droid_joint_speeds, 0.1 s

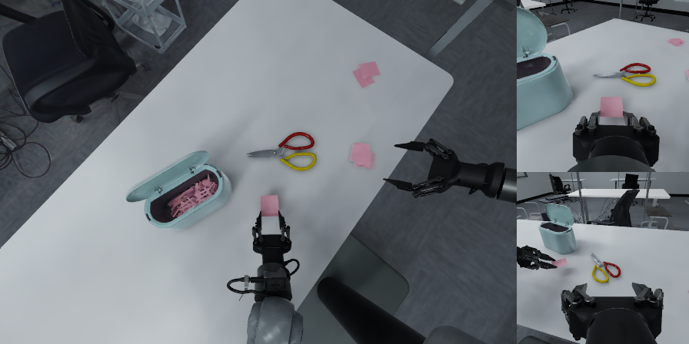R joints 45 -61 -107 138 41 -19 -18, 305 -318 174, 79 25 -56, 30 -95 -1, 89. L joints 31 -51 37 -108 -50 36 -16, 442 -47 53, 51 -57 -65, -74 -68 0, 49. Camera 444 -1 755, 14 -16 -98, -75 -66 0

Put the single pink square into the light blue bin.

[0.00, 0.00, 0.00, 0.00, 0.00, 0.00, 0.00, 0.00, -0.03, -0.01, -0.02, -0.02, -0.03, 0.04, -0.03, 0.53]
